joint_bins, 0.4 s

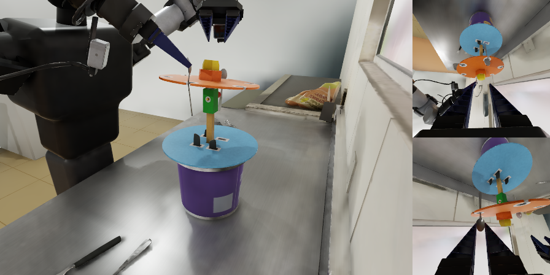R joints 35 -129 -80 -123 76 -50 -55, 426 -95 367, 59 38 -71, -57 82 -3, 21. L joints 51 127 90 -96 -32 -68 125, 388 119 401, 23 -66 -71, 94 34 -1, 40. Camera 666 -477 424, -42 81 -41, 89 46 0

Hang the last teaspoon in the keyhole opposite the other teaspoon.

151 148 119 135 61 137 13 0 128 128 128 128 128 128 128 100
